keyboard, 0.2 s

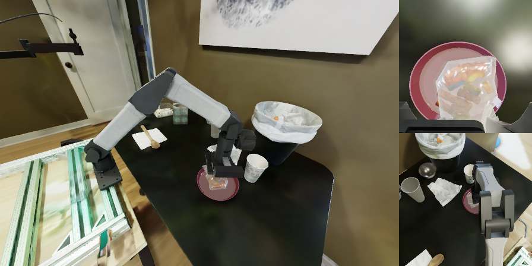R 100 445 388, -4 99 -9, -100 -5 -6, 57. Camera 514, 4 56 83, 100 -6 0

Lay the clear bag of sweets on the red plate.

> a1 f16 s1 x10
